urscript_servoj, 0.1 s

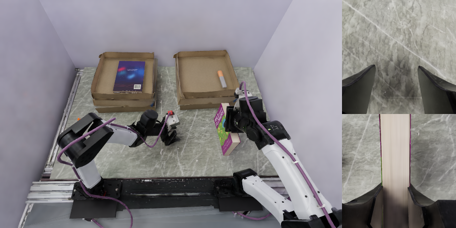R joints 14 50 52 -50 7 12, 228 -259 193, 67 6 -74, 3 -100 -5, 28. L joints -44 103 39 36 30 11, 252 -43 53, 21 -89 -40, -96 -26 7, 63. Camera -122 7 858, 51 -3 -86, -2 -100 2
servoj([0.2510, 0.8811, 0.9028, -0.8645, 0.1152, 0.2028]) # right
rq_move(173) # right
servoj([-0.7618, 1.7994, 0.6759, 0.6327, 0.5190, 0.1898]) # left
rq_move(71) # left

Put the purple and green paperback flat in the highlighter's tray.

servoj([0.2037, 0.9266, 1.0675, -0.9268, 0.0137, 0.2083]) # right
rq_move(255) # right
servoj([-0.7184, 1.6909, 0.6250, 0.5316, 0.4897, 0.1700]) # left
rq_move(73) # left
